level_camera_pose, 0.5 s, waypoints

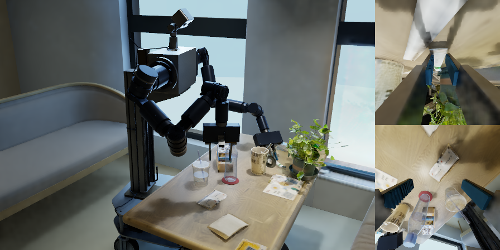R 147 689 1458, 0 100 0, -100 0 0, 83. L 499 877 1842, 23 70 -67, 95 0 33, 19. Base. Camera 899, 0 34 94, 100 0 0
R537672615500600500400500500083 L625719710523570433595500533019 B500500500

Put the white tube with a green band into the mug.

R537672615499600500400499500083 L623694709521572434595470497014
